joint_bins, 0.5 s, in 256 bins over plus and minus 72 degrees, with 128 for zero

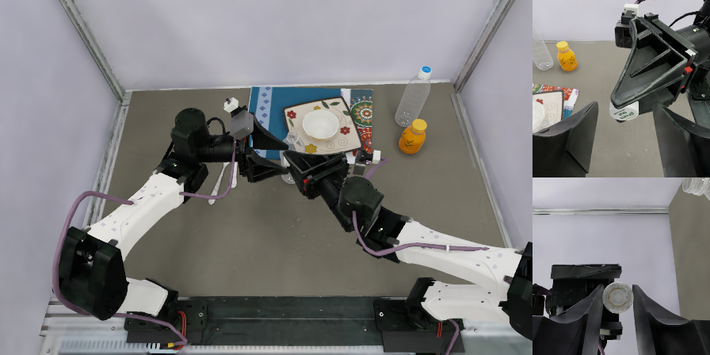R joints 54 66 37 27 26 90, 273 -11 288, 89 46 -3, -3 -2 -100, 29. L joints -25 80 57 22 65 1, 270 11 301, 0 -100 -1, -100 0 1, 57. Camera -162 10 959, 50 5 -86, 1 -100 -5

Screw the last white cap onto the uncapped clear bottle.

128 128 128 128 128 128 54 128 128 128 128 129 128 52
